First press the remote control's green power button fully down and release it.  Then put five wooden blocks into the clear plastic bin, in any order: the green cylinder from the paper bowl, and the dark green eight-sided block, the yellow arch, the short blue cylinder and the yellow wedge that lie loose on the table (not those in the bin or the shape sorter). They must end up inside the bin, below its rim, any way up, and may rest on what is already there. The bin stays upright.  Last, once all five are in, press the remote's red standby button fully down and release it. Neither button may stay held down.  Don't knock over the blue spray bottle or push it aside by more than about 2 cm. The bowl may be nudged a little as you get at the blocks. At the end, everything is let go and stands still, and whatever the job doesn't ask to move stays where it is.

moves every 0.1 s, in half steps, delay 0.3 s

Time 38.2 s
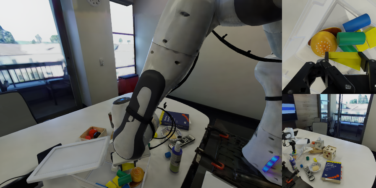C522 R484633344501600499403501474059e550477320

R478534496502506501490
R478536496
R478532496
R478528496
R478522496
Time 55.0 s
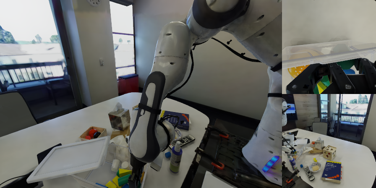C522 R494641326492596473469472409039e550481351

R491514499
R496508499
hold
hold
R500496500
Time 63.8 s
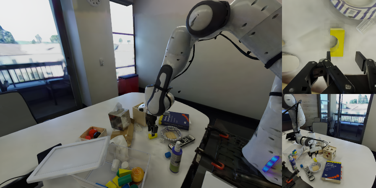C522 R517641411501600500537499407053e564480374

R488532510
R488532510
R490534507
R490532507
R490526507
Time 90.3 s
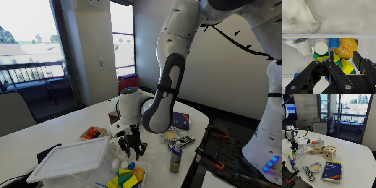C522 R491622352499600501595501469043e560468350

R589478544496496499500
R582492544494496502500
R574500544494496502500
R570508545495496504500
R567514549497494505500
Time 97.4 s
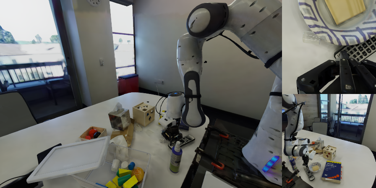C522 R547646392500600500597500474000e567478377

R499510498
R499510498
R499510498
R499510498
R499510498
R499510498
R499474498500500500540
R499438498500500500540
R499392498500500500540
R503350495499500498540
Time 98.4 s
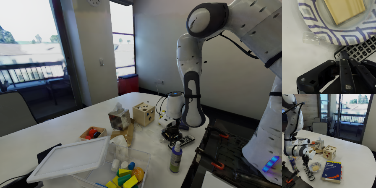C522 R547646392500600500596500474003e568476376

R510322491498500499540
R520352490498498499540
R531352493499498496540
R537370491499494496535
R534378490499494496525
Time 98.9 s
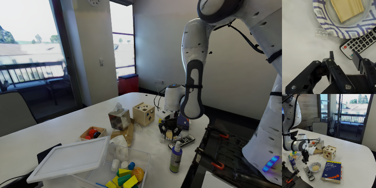C522 R543632392498600500596502472047e576466373

R533408492501494496515
R536438493501494496506
R533462492501494496500
R531478491498494494500
R527482494498494494500
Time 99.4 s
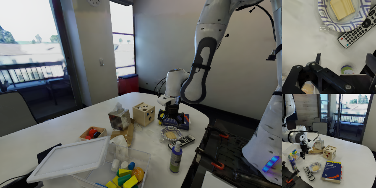C522 R543613392498600500596502471087e591452366

R526482496501494496500
R521482500501494498500
R515484502
R508488500
R502494499
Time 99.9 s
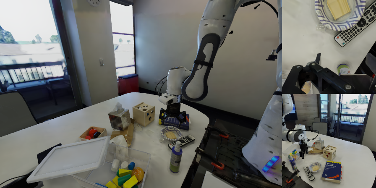C522 R546611391499600499596501473087e594449364

hold
R498504499
R498506501
R496506501
R496506501
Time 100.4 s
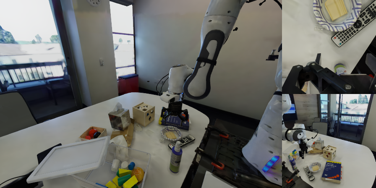C522 R548609391500600500597500474087e596448362

R496504501
R496504501
R496504501
R496504501
R496504501
R496504501
R497504503
R497502503
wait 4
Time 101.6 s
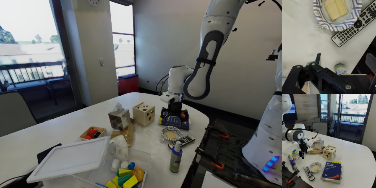C522 R547610391500600500597500474087e596448362

hold
hold
hold
hold
hold
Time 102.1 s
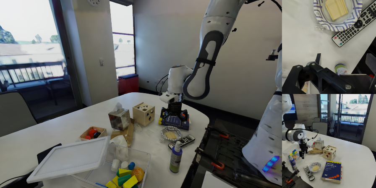C522 R547610391500600500597500474087e596448362

done
